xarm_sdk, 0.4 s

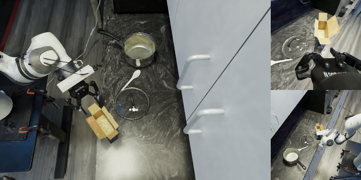R 510 -96 98, 42 -57 -70, -81 -59 0, 66. Camera 675 -422 880, 3 45 -89, 100 -7 0
arm.set_servo_cartesian([509.6, -96.0, 98.0, 180.0, -45.3, -53.8])
arm.set_gripper_position(634)

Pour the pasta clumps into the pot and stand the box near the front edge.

arm.set_servo_cartesian([530.4, -126.2, 59.7, 179.9, -44.8, -54.0])
arm.set_gripper_position(639)
